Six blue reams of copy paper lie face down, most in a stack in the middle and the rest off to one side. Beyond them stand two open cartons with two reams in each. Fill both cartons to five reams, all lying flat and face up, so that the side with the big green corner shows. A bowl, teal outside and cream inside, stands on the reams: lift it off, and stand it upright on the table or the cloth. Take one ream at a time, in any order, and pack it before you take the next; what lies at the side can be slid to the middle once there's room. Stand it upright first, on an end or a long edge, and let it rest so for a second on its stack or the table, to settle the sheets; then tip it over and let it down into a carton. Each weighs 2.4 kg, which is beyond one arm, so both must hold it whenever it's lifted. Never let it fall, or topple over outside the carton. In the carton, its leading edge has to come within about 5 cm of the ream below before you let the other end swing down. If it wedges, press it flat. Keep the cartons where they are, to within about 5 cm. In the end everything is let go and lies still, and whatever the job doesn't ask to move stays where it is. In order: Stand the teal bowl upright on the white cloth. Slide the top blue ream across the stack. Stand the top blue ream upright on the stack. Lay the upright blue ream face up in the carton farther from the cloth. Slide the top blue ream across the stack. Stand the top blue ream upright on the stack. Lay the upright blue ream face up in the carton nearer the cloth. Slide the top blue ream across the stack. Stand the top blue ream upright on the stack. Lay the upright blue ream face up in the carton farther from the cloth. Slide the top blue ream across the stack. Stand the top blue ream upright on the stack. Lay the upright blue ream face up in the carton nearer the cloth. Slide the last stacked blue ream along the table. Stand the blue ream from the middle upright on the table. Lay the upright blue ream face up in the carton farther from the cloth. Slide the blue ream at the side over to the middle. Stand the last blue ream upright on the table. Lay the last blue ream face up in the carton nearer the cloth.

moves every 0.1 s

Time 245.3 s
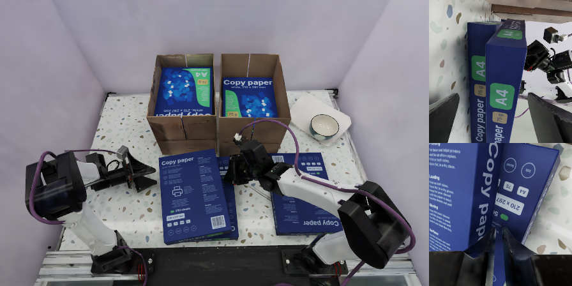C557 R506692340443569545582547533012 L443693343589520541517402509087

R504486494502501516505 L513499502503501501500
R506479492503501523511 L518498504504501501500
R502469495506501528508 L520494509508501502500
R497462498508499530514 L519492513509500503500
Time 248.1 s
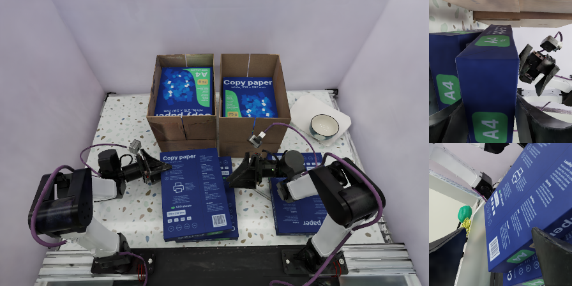C557 R508668326400494499495583556086 L458685346587519546519402504050

R500502502 L495431501533506500490
R500502502 L496429496536507500490
R500502502 L497429490538508500490
R500502501 L498428485539509499490
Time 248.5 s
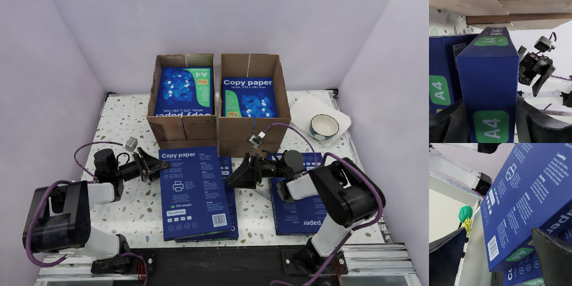C557 R508668326400495500495583555086 L457680345584517551521402498049

L499427482541511499490
L501426480542512499490
L502426477542513500490
L502432479539514501490
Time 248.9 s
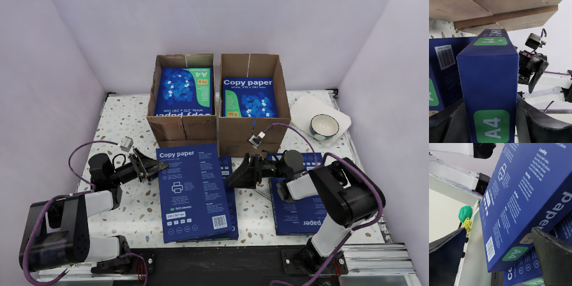C557 R508669326400495500495583555086 L457673343583511554521403486048

L502433478538514502490
L502436477537515502490
L502438477536514502490
L501443478534513503490
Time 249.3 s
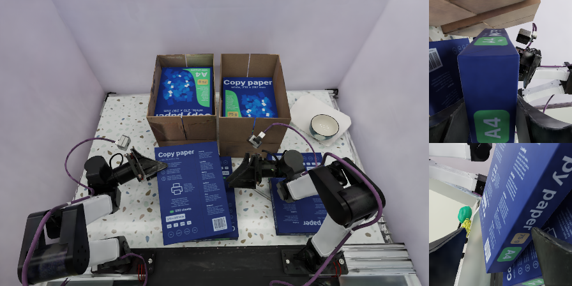C557 R507669327400495500496583555086 L458668341584505553521405476048

L501445479533513503490
L501447479531512504490
L501448478531512504490
L501449478531511504490
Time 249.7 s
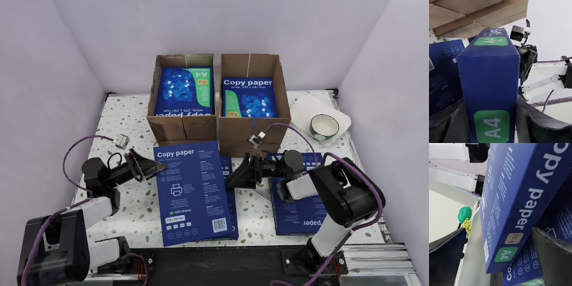C557 R507669327400495500496583555086 L458664339585501552520407469048

L501450478531511504490
L500453480529510504490
L500457482526509504490
L500459484525509504490
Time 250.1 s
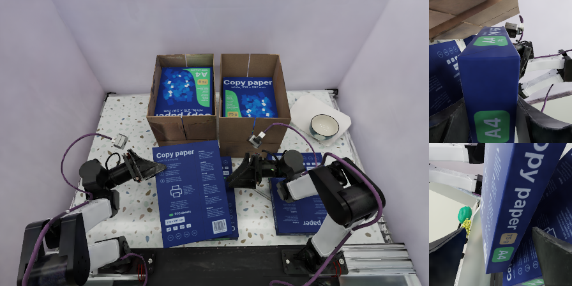C557 R507669327400495500496583555086 L458662337587498550519409463048

L500461485523508504490
L500463486522508504490
L499464487522507504490
L500465488521507504490
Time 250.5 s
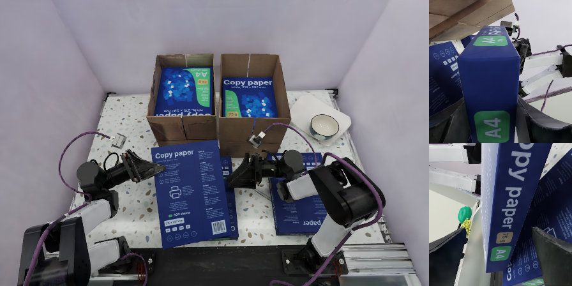C557 R507669327400495500496583555086 L458659335588496548519412457048

L501470490518506504490
L501477495514505503490
L500484500510503502490
L499492504505500500490
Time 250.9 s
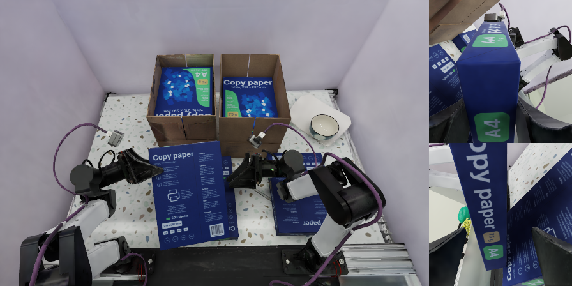C557 R507669327400495500496583555086 L459652331592493539518420443048

L499498508501497499490
L498503510498496499490
L498503510498495499490
L498503509498495499490
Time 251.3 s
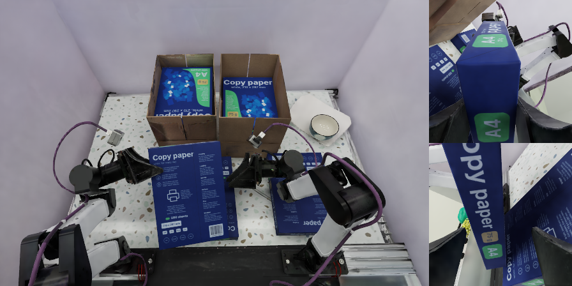C557 R507669327400495500496583555086 L459652331592493538518420442048

L498502509498495499490
L498502508499496499490
L499501507500496499490
L499500506500496499490
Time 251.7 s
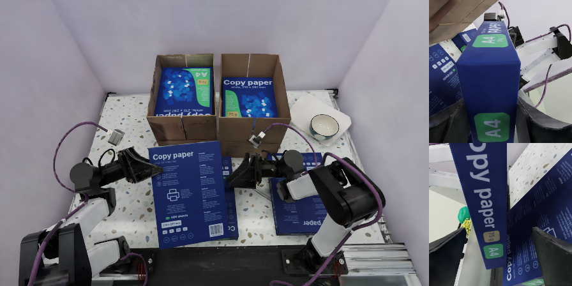C557 R507669327400495500496583555086 L459652332592494539518419444048

L499499505501496499490
L499498504501496499490
L499498504502497499490
L499498503502497499490
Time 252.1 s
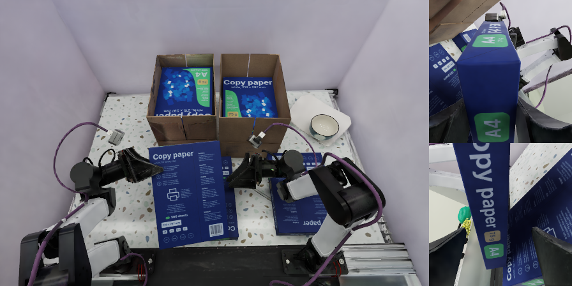C557 R507669327400495500496583555086 L459653332592494539518419445048

L499497503502497499490
L499497503502497499490
L499498503502497499490
L500498503502497499490
L499499503501497499490
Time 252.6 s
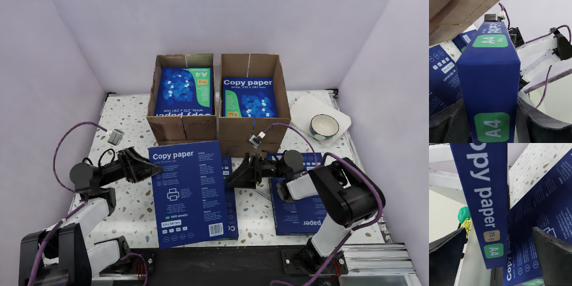C557 R507669327400495500496583555086 L459652332592494539518419444048

L499500503
L499501504500497499490
L499501504499497499490
L499501504499497499490
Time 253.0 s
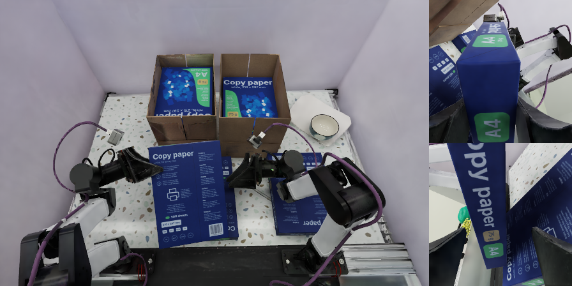C557 R507669327400495500496583555086 L459652332592493539518420443048

R491498498500501501500 L499501504499497499490
R481496495499503501500 L499501504
R473495493499505501500 L499501504
R470493493499506500500 L499501503
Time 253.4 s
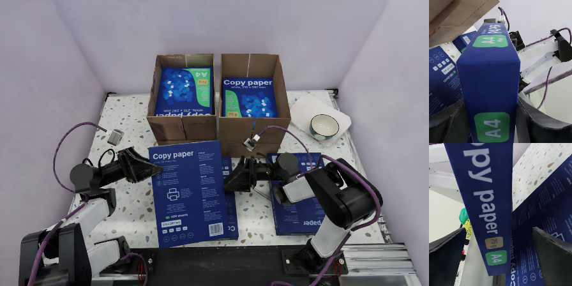C557 R502669323400494500495584554086 L459652332591493540519419444048

R473491497501508500500 L499500503
R475490500502509500500 L499500503
R483494503501508500474 L499500503
R491498506500506499474 L499500503
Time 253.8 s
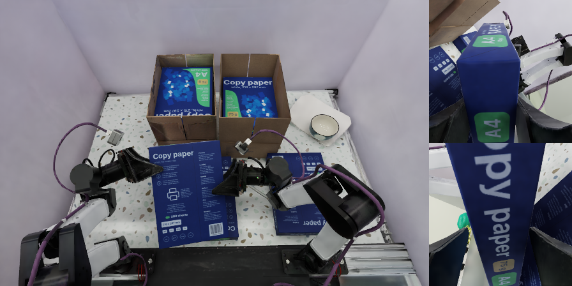C557 R495667321400494504498584555071 L459652333591493540519419444048

R498499507500505499460 L499500502
R500498506501503499460 L499500502
R500497504502502500460 L500499502
R500498504501502499460
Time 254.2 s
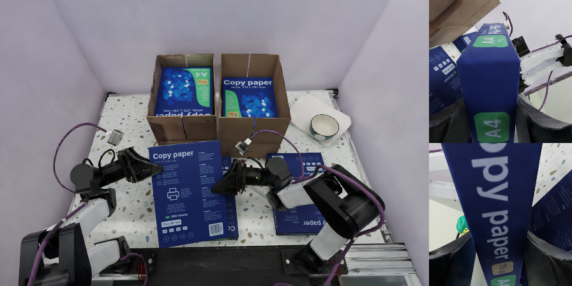C557 R494667322400494506499584554054 L459652333591493541519419444048

R500498504501502499460
R500498504501502499460
R500498504
R500499504
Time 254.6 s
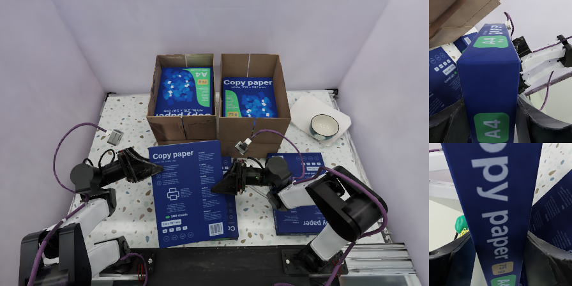C557 R494667322400495506500583555054 L459652333591493541519419444048

R500489506506499502490 L501495499500504500490
R501480508511496504490 L502491496501509501490
R503473508517493504490 L506486496505509501490
R507467508524489504490 L509481495508510502490
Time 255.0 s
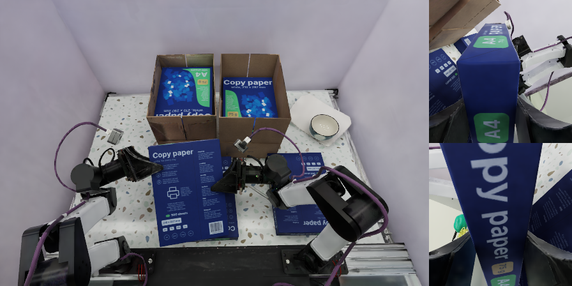C557 R495667323400496505499582557054 L459652334591492541519421442048

R512461506529488502490 L515477492512514503490
R517458503532487500490 L518478491512517504490
R521457502535490499490 L522480490513518505490
R522457502535492500490 L523484490511517505490
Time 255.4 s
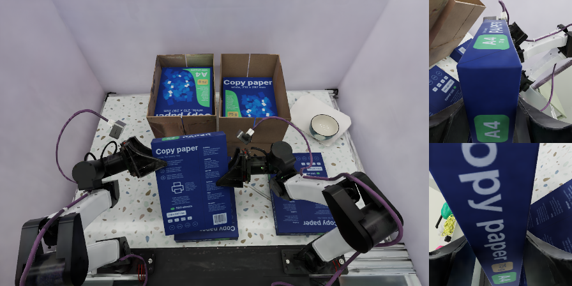C557 R499661325400499497497570572053 L464644334594487531516435425049

R522459503536493502490 L522488488511515506490
R521459505536494504490 L522491487510513506490
R519459508537495505490 L519493487510514508490
R518459509538496506490 L517492486512515510490
